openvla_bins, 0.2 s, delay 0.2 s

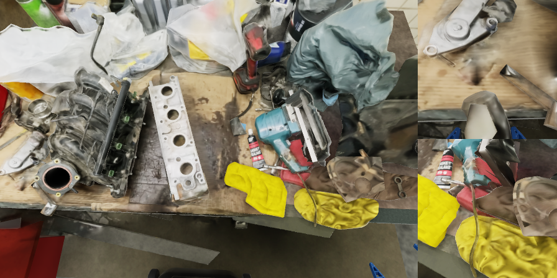R 380 244 454, -26 -53 81, 94 -31 11, 101. L -612 183 540, 6 -34 94, 100 3 -5, 32. Camera 756, 0 -35 -94

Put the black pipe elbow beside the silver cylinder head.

128 128 128 128 128 128 255 189 110 133 146 161 145 0
